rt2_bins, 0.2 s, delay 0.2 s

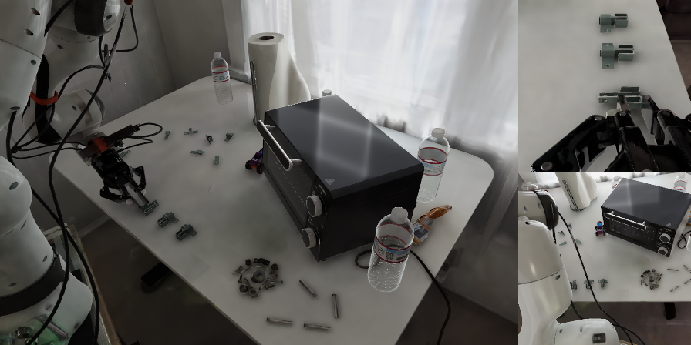R 226 241 22, 25 -78 -57, -95 -31 0, 21. Camera 190 -541 647, 35 70 -62, 86 -51 -9

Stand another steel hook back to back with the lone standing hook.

0 128 128 128 128 128 128 255
